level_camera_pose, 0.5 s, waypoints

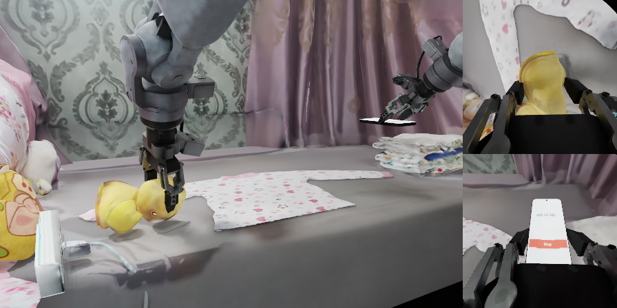R 463 116 1038, -29 64 72, 92 -1 39, 70. L -138 220 642, -13 93 35, 61 35 -71, 68. Camera 263, 0 20 98, 100 1 0
R616529509471564572592499539070 L465555411487593535561535429068

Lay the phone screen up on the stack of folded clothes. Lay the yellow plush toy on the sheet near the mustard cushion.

R645532518504563578600500495029 L465557410488593536562535430027
